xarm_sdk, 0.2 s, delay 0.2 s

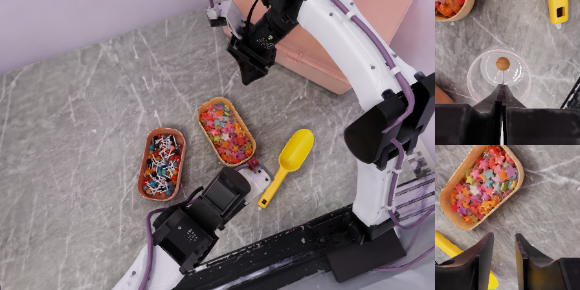R 415 -169 163, 5 55 -83, 79 -53 -31, 25. L 172 -22 103, 20 -44 -87, -93 -36 -3, 2. Camera 146 -8 752, 23 -7 -97, -35 -94 -1
right.set_servo_cartesian([414.9, -168.6, 163.4, -159.6, -27.5, 46.4])
right.set_gripper_position(248)
left.set_servo_cartesian([172.2, -21.7, 103.0, -177.8, -29.0, -70.2])
left.set_gripper_position(17)

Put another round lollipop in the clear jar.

right.set_servo_cartesian([414.9, -168.4, 163.6, -159.6, -27.6, 46.4])
right.set_gripper_position(244)
left.set_servo_cartesian([177.1, -16.4, 105.2, -178.1, -29.0, -70.7])
left.set_gripper_position(0)
